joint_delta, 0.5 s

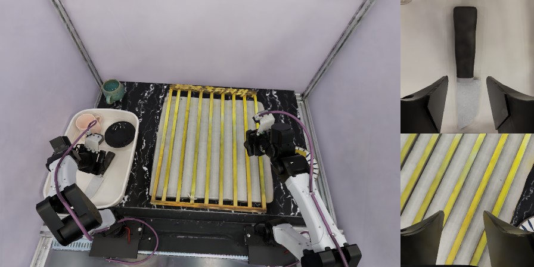R joints 13 65 59 -31 -9 -6, 317 -207 229, 74 33 -59, 40 -91 0, 54. L joints 37 79 48 -40 23 48, 238 436 77, 48 -13 -87, -27 -96 0, 56. Camera -88 -7 985, 49 1 -87, 5 -100 2

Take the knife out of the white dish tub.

R502502503502506505501 L500500500492502503499
